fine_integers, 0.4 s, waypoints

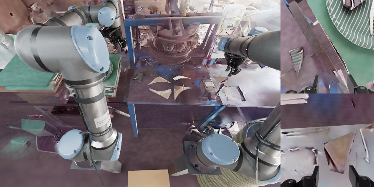R 564 -615 72, -1 0 -100, 100 -6 -1, 52. L 639 187 224, 1 -1 -100, 49 87 0, 49. Camera -130 -6 760, 58 5 -81, 4 -100 -3
56401,-61476,7243,-22895,-21461,94,5162,63851,18694,22430,7959,30303,-58,4931

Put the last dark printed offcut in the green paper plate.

56349,-61460,7272,-22947,-21402,93,5215,64865,7998,8720,7774,30389,-71,4941
